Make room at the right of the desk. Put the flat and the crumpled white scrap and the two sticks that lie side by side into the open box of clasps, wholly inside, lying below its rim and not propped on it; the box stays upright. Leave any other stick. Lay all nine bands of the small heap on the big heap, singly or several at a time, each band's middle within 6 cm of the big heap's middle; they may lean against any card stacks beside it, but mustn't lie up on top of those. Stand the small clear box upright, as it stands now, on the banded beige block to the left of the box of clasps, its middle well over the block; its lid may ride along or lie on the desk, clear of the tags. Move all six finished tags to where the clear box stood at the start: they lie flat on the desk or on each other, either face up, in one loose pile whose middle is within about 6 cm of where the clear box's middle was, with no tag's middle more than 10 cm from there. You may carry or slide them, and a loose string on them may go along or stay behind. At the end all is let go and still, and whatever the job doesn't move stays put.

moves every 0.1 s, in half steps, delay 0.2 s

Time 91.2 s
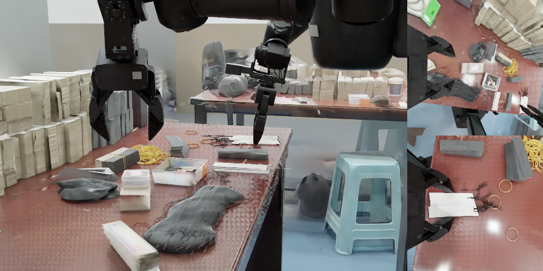C513 R536591611482598502510500600073e596484665 L466554467498591541600500505065e549489417

R494488500
R492478500
R490470500
R488476500
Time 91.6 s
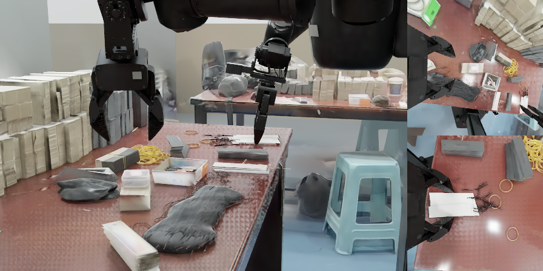C513 R537590612482598502510500600073e597483665 L466554467498591541600500505065e549489417

R488488500
R490492500
R490494500
R490494500
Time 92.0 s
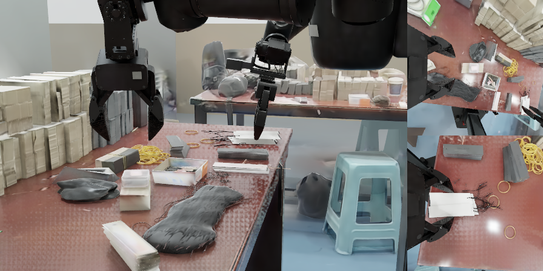C513 R537588611482598502510500600073e597482666 L466554467498591541600500505065e549489417

R490494500
R492496500
R496496500
hold
hold
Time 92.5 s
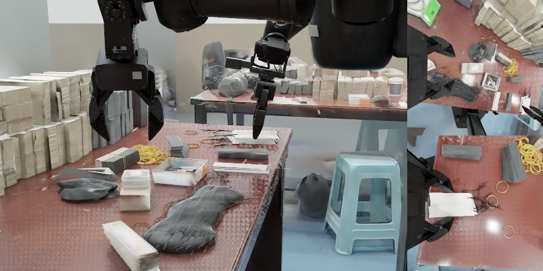C513 R536587612481598502510500600073e597482666 L466554467498591541600500505065e549489417

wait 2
R474492521500494500490
R449484539500488500490
R415482564502482502490
R406486568502474502490
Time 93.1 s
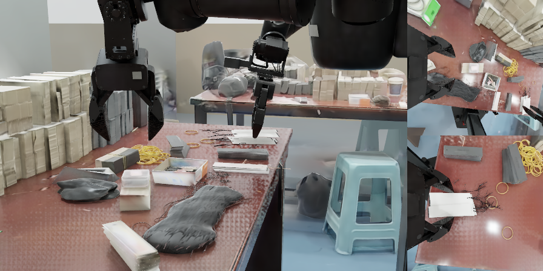C513 R534586613482598501506501600073e596481666 L466554467498591541600500505065e549489417

R396490576502470504490
R396494578500468504490
R398496578502468502490
R400494576502468502490e440516481
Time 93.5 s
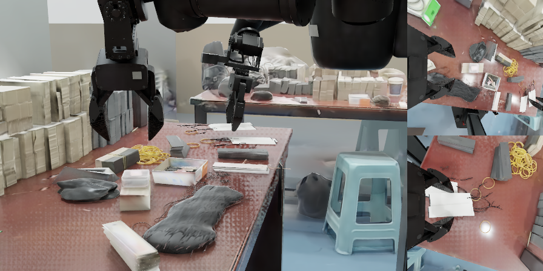C513 R517584626482598496485501599073e587481665 L466554467498591541600500505065e549489417

R402494572502466502490e440510479
R406498572500468500490
R410500570502468500490
R412500574504466500490
